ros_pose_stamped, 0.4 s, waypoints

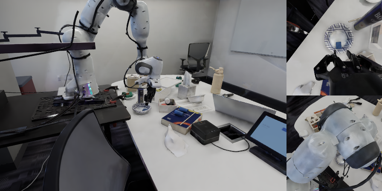R 408 -78 86, -10 18 -98, 81 58 2, 49. Camera -42 -1002 580, 37 84 -39, 92 -40 0
pose: {position: {x: 0.4079, y: -0.0778, z: 0.0856}, orientation: {x: -0.455, y: -0.885, z: -0.056, w: 0.088}}
gripper: {position: 0.0490}

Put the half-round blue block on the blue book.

pose: {position: {x: 0.3967, y: -0.0657, z: 0.0953}, orientation: {x: -0.449, y: -0.888, z: -0.056, w: 0.085}}
gripper: {position: 0.0484}
